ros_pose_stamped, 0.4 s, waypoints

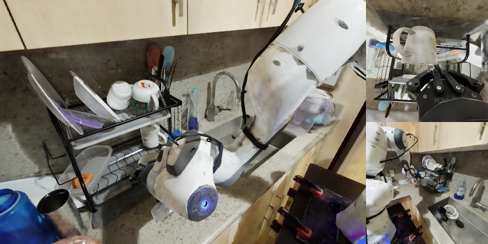R 633 367 342, 88 -18 -44, 16 98 -8, 4. Camera 223 600 790, 57 -64 -52, -75 -66 -2
pose: {position: {x: 0.6329, y: 0.3670, z: 0.3424}, orientation: {x: 0.045, y: 0.847, z: -0.077, w: 0.524}}
gripper: {position: 0.0043}

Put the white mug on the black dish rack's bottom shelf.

pose: {position: {x: 0.6526, y: 0.3657, z: 0.3604}, orientation: {x: 0.022, y: 0.844, z: -0.079, w: 0.531}}
gripper: {position: 0.0003}
